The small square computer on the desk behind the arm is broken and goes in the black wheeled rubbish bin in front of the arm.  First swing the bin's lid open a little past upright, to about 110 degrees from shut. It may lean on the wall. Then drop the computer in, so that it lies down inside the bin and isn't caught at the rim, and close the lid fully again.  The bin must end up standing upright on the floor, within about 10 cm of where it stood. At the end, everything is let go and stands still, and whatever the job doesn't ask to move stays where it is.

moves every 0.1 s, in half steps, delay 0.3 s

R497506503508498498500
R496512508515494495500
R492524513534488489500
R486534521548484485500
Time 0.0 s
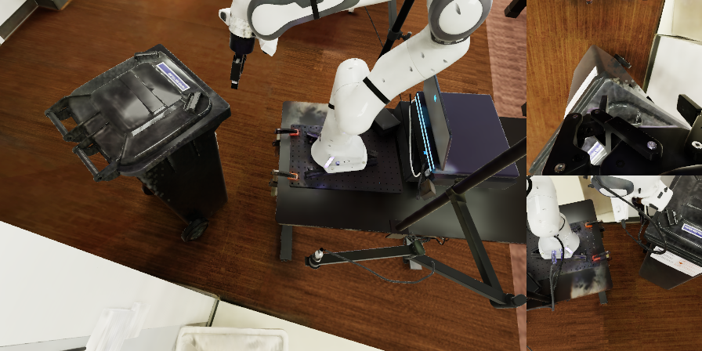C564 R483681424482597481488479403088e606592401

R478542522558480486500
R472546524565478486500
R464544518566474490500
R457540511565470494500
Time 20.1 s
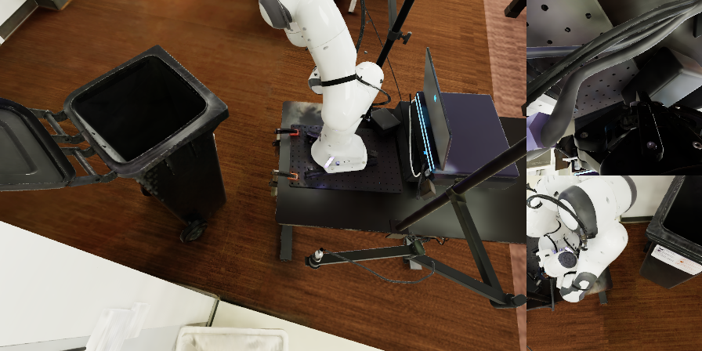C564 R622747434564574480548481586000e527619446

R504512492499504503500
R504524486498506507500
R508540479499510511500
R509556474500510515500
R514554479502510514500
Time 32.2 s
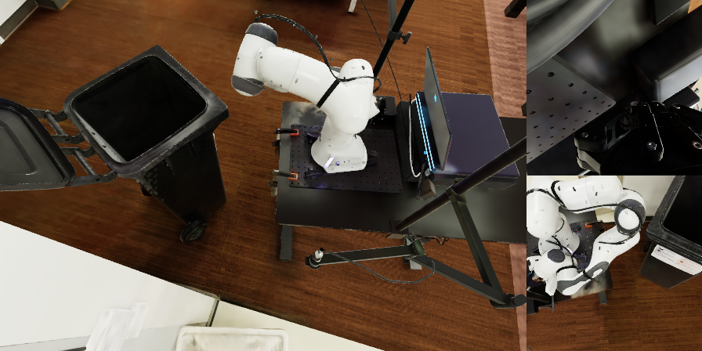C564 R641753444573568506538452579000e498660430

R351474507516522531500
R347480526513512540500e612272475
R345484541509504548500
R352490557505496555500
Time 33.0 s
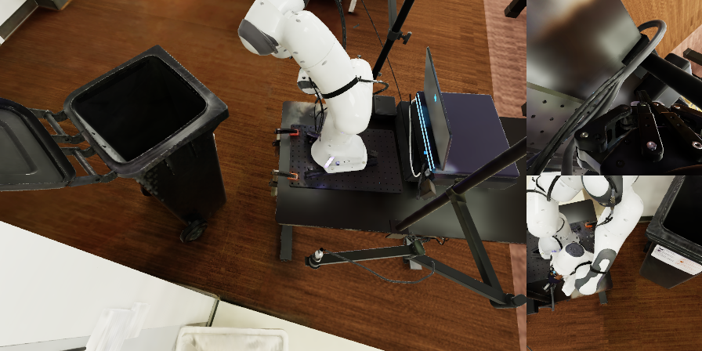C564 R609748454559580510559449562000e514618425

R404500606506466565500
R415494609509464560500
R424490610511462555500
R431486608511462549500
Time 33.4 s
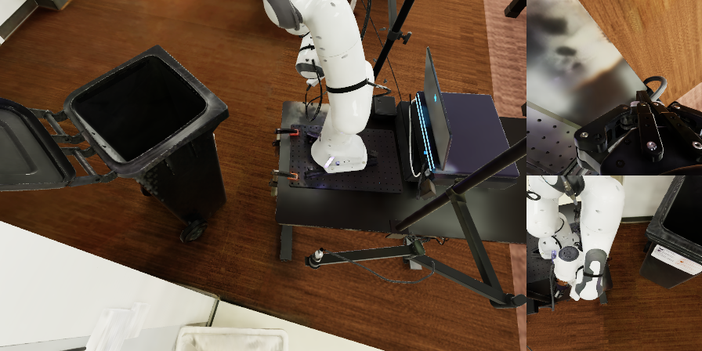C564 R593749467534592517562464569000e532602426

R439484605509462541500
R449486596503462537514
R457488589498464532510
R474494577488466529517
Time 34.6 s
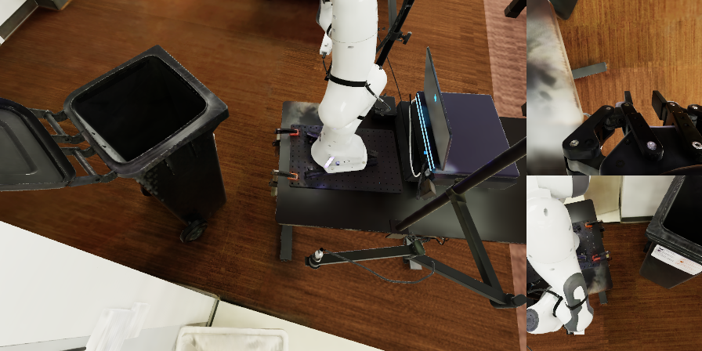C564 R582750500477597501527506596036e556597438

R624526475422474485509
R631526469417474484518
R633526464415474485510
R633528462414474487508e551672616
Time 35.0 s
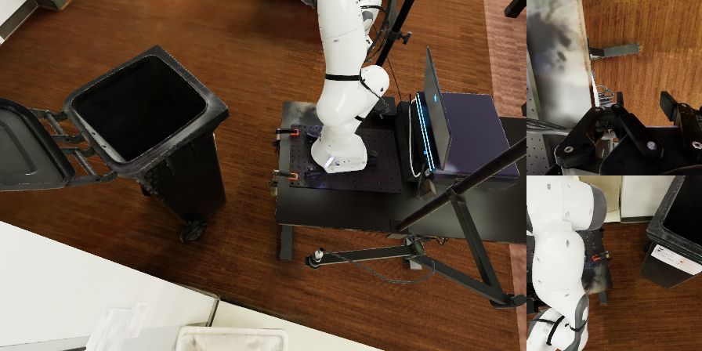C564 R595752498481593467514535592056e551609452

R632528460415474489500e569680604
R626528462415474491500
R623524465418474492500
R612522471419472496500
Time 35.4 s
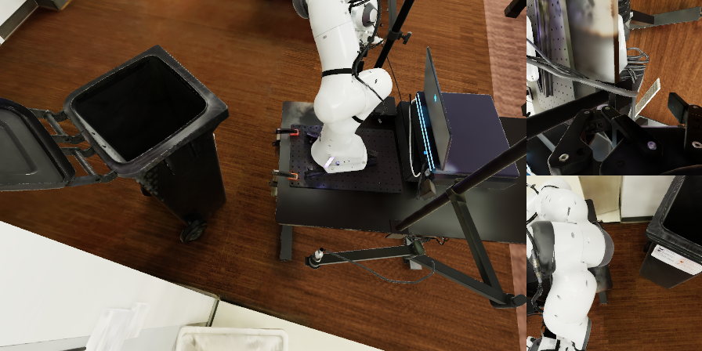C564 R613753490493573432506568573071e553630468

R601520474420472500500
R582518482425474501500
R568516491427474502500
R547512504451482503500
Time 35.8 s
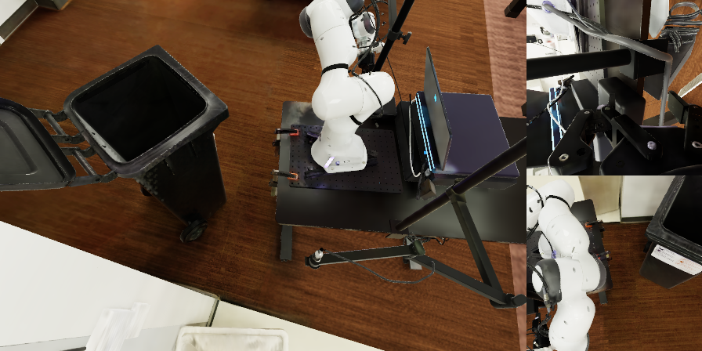C564 R629756482505540408503592540071e562654478

R530510514471488503500e555572495
R519502519489494504500e543530497
R514492523
R511486522
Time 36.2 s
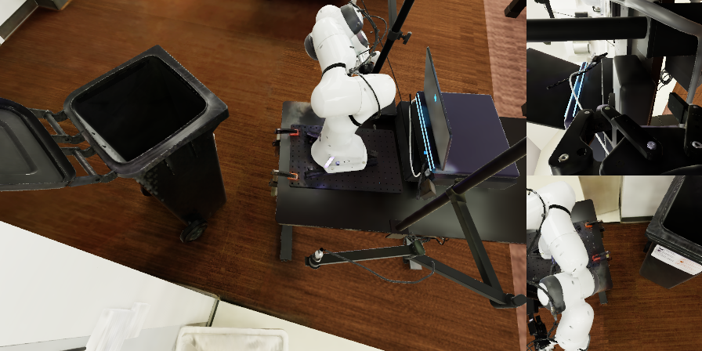C564 R638759478516508402501600508071e568676479

R509488516
R507492508
R501496504
hold
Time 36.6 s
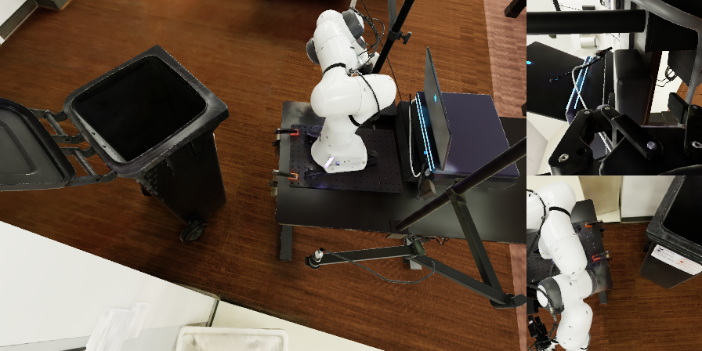C564 R639759479518504402500600504071e571680478

R494500500
R494500500
R495500497
hold
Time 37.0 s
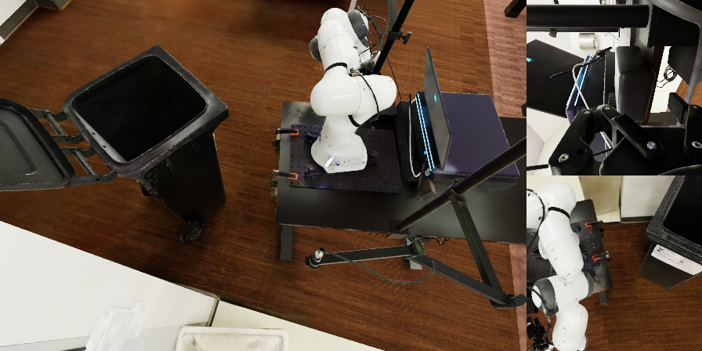C564 R640758480517505402498600505071e574679479

hold
hold
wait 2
R503498478
R507498462
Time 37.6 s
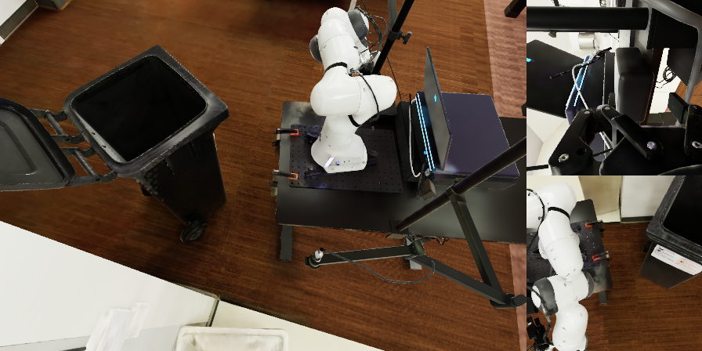C564 R640758481517506402498600505071e574679479

R512498444
R517496434
R517494434e481442506
R515492436e487440504
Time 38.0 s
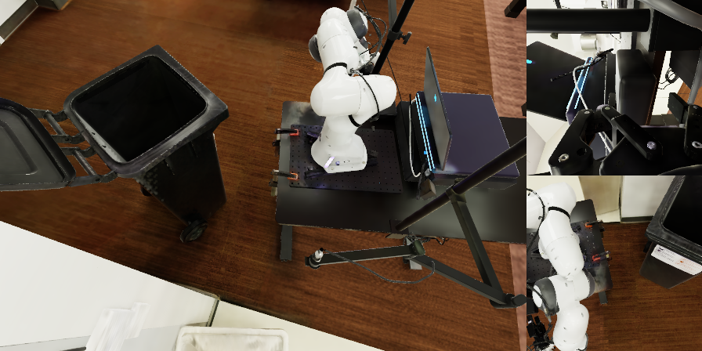C564 R640758478517504401499600504071e573678479

R509494457
R503496476507500502500
R501498491507500502460
R499500492504500501460
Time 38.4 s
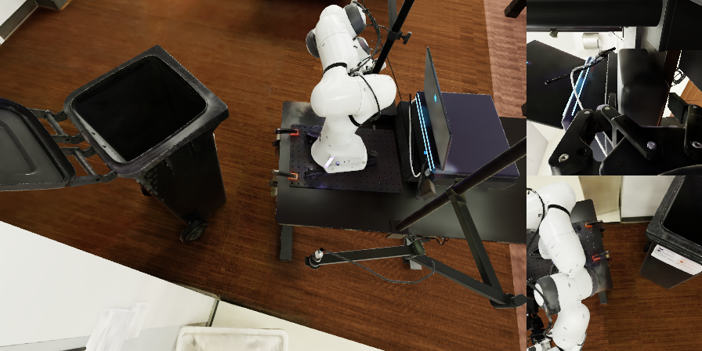C564 R642758469517502402499600502071e570673479

R501500489503500501460
R501500485500502500460
R503500482500502500460
R503500484500502500460
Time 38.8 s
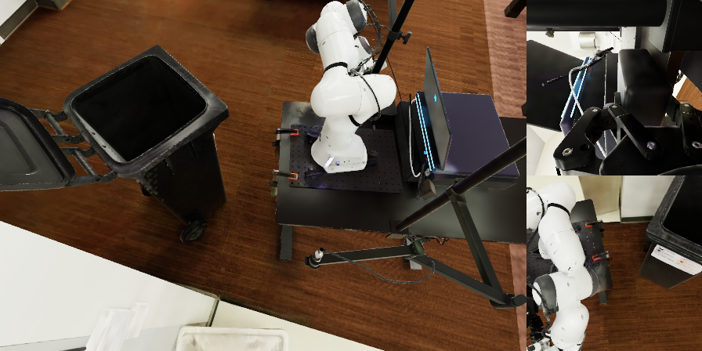C564 R642758468518505402499600505055e569670479

R503500484500502500460
R503500484
R503500484
R503500484
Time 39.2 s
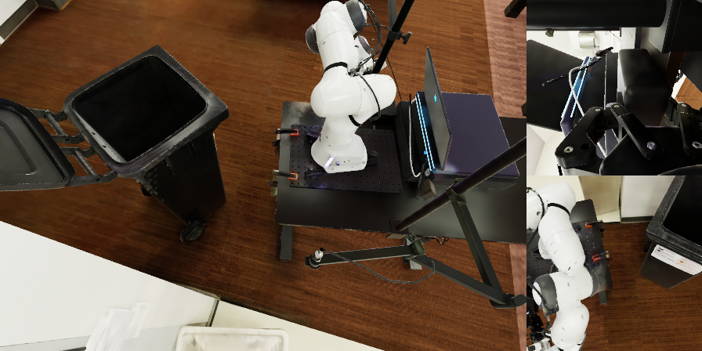C564 R642758469518505402499600505053e569670479

R503500484
R503500484
R503500484
R503500484
R503500484
R503500484
R503500484
R503500484
R503500484
R503500484
R503500484
R503500484
R503500484
R503500484
R503488489494502500490
R505476494487502498490
R504466520487500498490
R506456544487498498490
R509450575491496499490
R514446603496494499490e544528499
R501444615503492503490e535512499
R489442619508490506490
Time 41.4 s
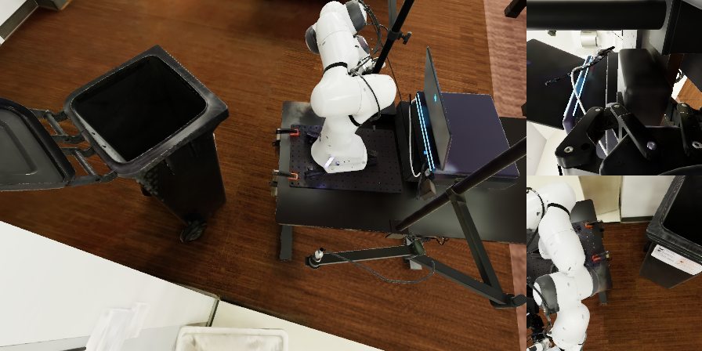C564 R641757471519504402499600503052e569671479

R443436606518484511490
R402428594526480517490
R358418576534474521490
R330412560539472523490
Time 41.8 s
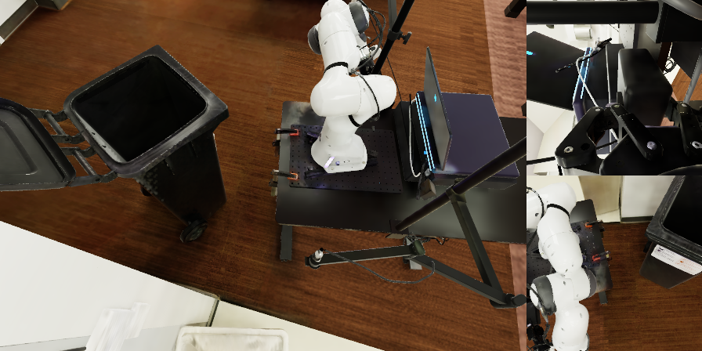C564 R640754486525510404498600510052e570670479

R315412538542472527490
R312414522544474528490
R319414505543474530490
R325414499541472531490
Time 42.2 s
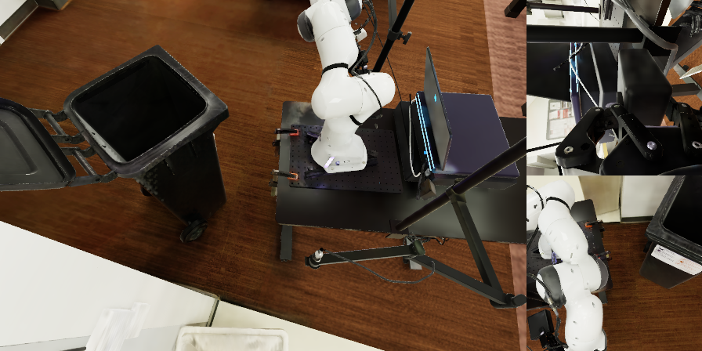C564 R621748501538530412486595526052e558654477

R331412489538468534490
R332410486534464535490
R334406479529458537490
R337400476526452536490
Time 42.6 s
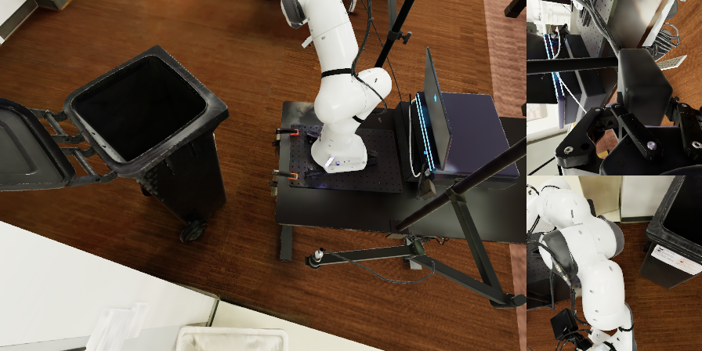C564 R592740507547553429467584542052e544629464

R343396468522448537490
R346392463518444536490
R350390457514438538490
R351390455510434539490
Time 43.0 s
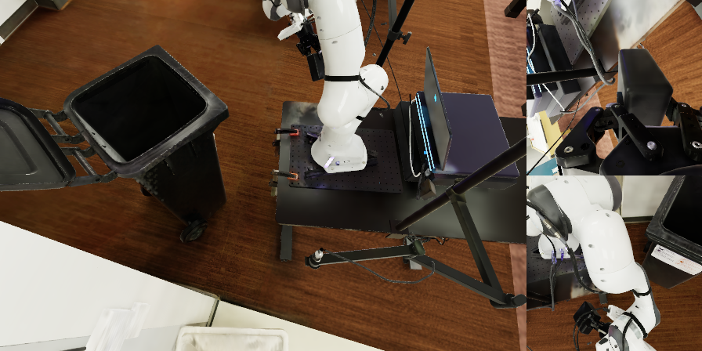C564 R564730506549571450443570543052e541609446

R353390454508430537490
R353390454506430538490
R354392456506428538490
R353394459503426537490
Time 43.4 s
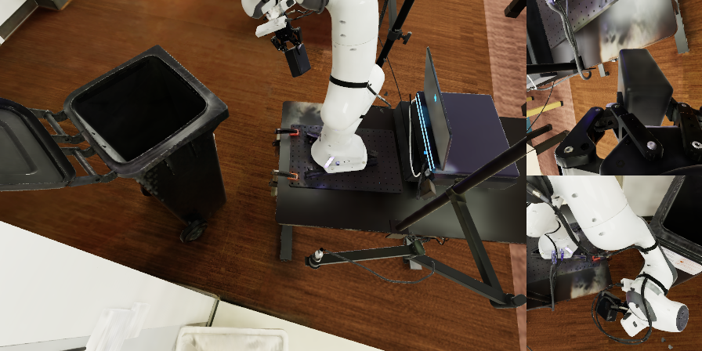C564 R537718500548583471421555526052e547596429

R350398457503424537490
R348404456503422535490
R344412451500420534490
R340416446500418532490
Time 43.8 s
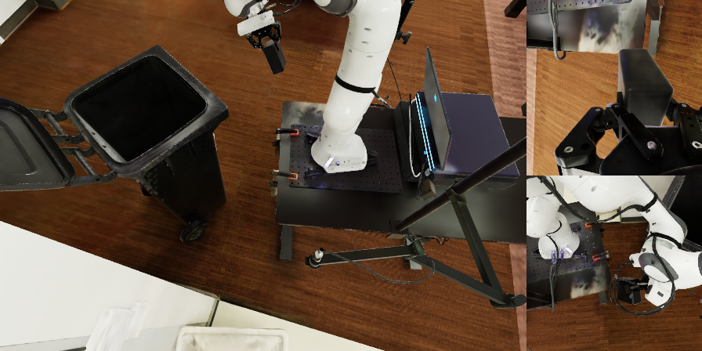C564 R512706491540591489408540495052e555589417

R341426443497420530490
R343430441495420529490
R344436438491422526490
R342440439491422524490
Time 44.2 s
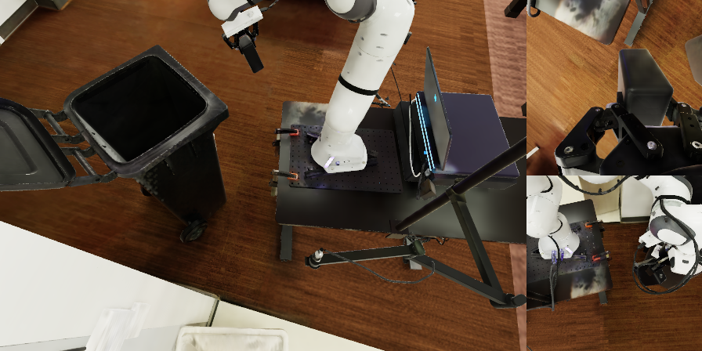C564 R488696480527596504413526458052e559587410

R342444439491422524490
R338450438490420522490
R337460434489420518490
R336468432490420516490
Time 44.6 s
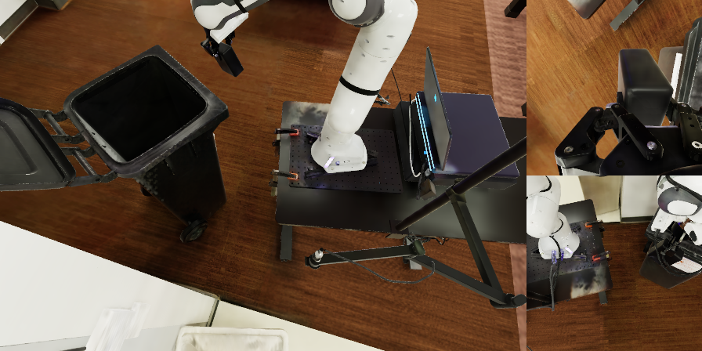C564 R467691467514599510435517426052e558587407

R333474431490420516490
R333476429490420516490
R330476428488420514490
R330474428488420514490
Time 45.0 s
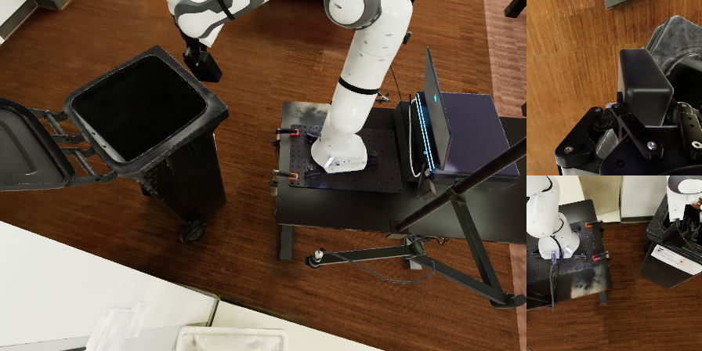C564 R448688453504600509470510405052e553588406

R331480432488420514490
R334488433490420514490e394552504
R346504446492422513490e396556504
R358518457493426513490
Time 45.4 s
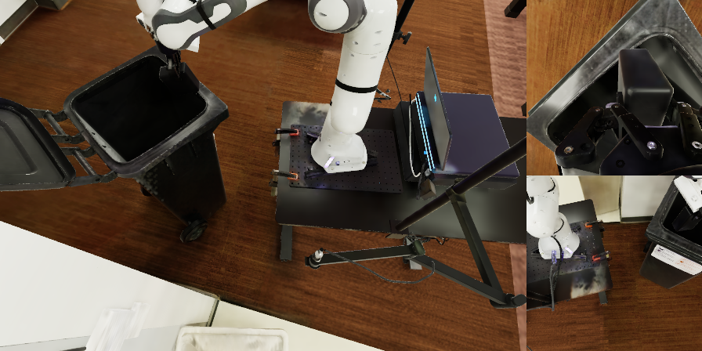C564 R429689438497600504510505401052e543591406

R377532476495432512490
R388542489495436512490
R401554500497438511490
R407562504497438511490
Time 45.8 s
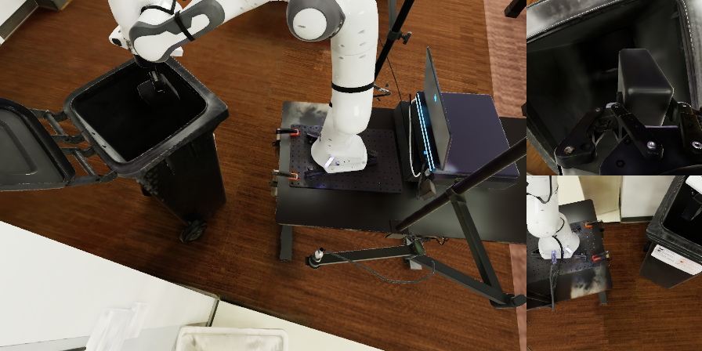C564 R412693425494600499547502412052e531597406

R417568510499442511490
R423572516499444511490
R433556521499454511490
R438540524499464511490
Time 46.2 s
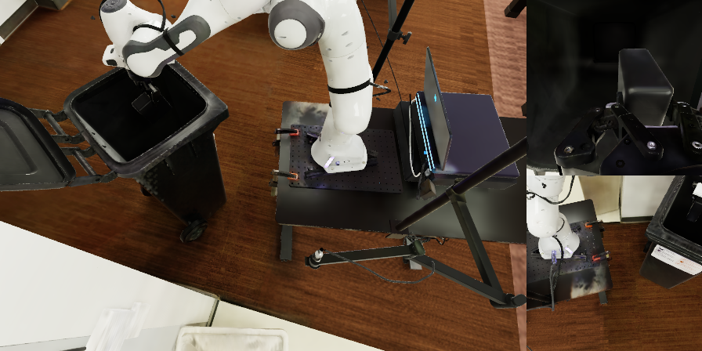C564 R404705422494600497573502431052e522603407

R445512526501478510490
R452490526501486510490
R455476525501492510490
R459472523501496510490
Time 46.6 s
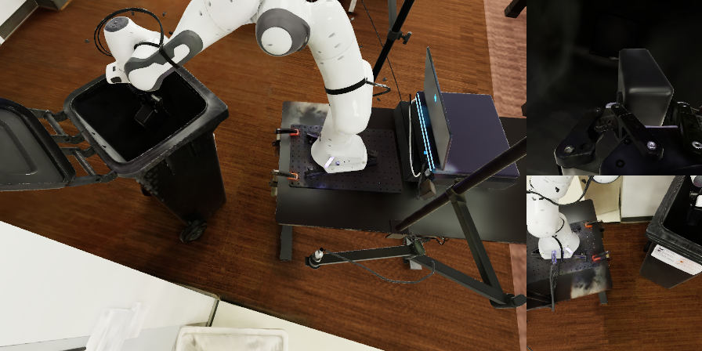C564 R400718421494600495586503449052e516609409

R462472525499496511490
R464474524499498509490
R469480522500498506490
R477488514
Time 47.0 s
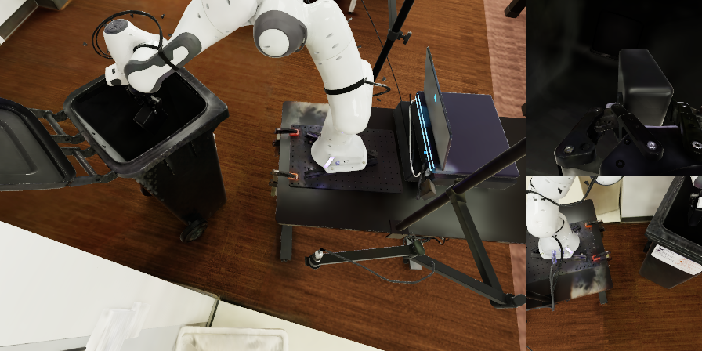C564 R398719421493600495588504452052e514611410

R487496504
R496502495
R502504493
R505502494
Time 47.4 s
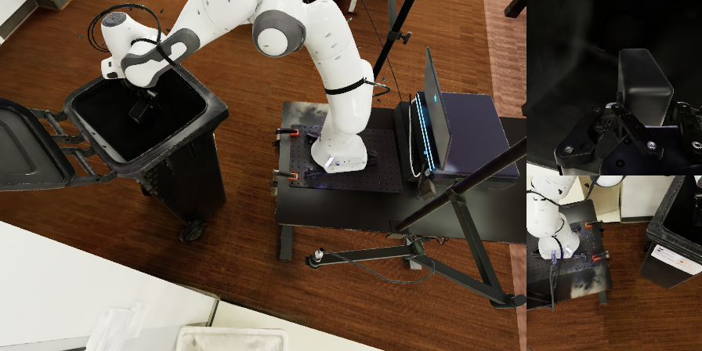C564 R395715424490599496588507453052e514611411

R505498496
R505496496
R505496496
R503496497
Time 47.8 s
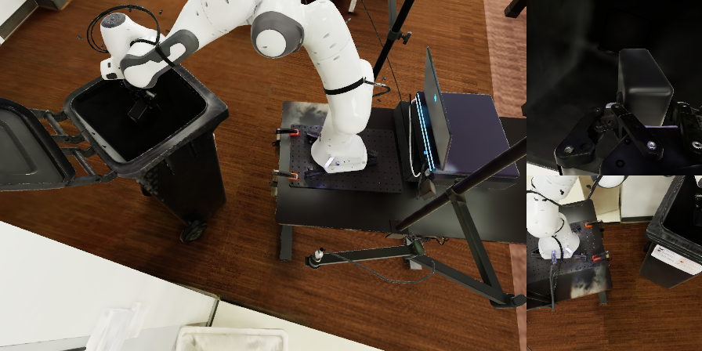C564 R394716424490599496588507453052e513612411

R503496497
R504496499
R504498499
hold
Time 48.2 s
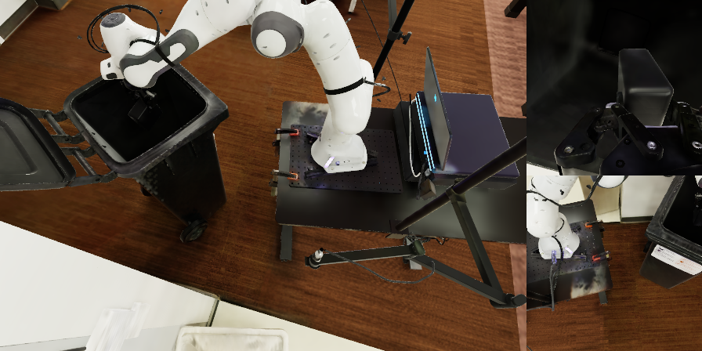C564 R394716424490599495588507453052e513612411

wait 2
R503498501
R503498501
R503498501
R503498501500500500520
R503498501500500500520
R503500501500500500520
R506508500500500500513
